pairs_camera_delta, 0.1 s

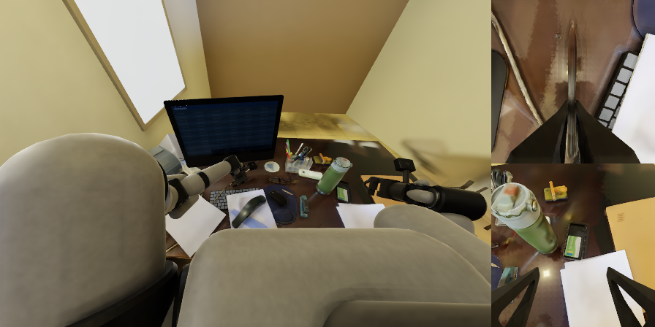R 522 92 544, 17 1 99, 97 19 -17, 85. L -16 106 802, 25 55 80, 44 67 -60, 10. Base. Camera 678, 1 -70 -72

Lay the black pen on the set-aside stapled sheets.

R: rotation rx=+0.0 ry=-0.1 rz=+0.0 grip=+1 | L: position x=+9 y=-17 z=-34 rotation rx=+3.3 ry=+0.2 rz=+1.1 grip=-10 | base forward=+0 left=+0 turn_left=-0.1
